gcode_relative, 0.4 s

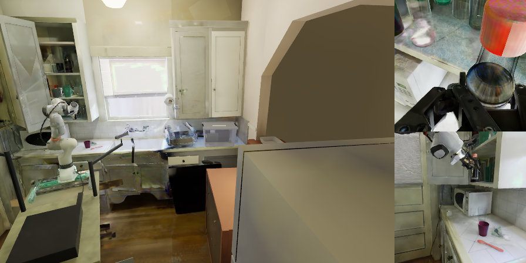R 700 -49 453, 85 16 -49, 20 -98 1, 45. Camera -2258 -447 1061, 88 -37 -31, -39 -92 0

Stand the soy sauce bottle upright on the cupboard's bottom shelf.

G91 G1 X42.9 Y-1.0 Z0.0 A0.0 B0.0 C-1.3 S4.6
